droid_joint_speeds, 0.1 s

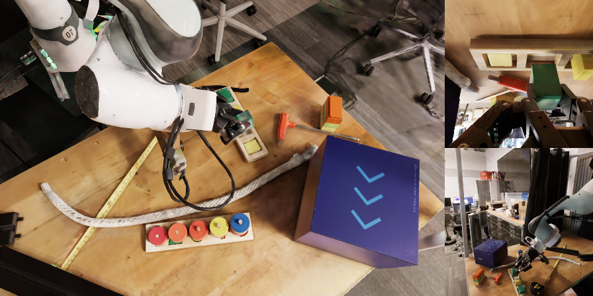R joints -61 32 61 -134 51 158 -121, 568 97 58, 30 65 -69, -91 42 -1, 27. Camera 765 -190 602, -30 34 -89, 75 66 0

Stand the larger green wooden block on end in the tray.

[0.06, 0.08, -0.11, 0.06, -0.09, -0.10, 0.07, 1.00]
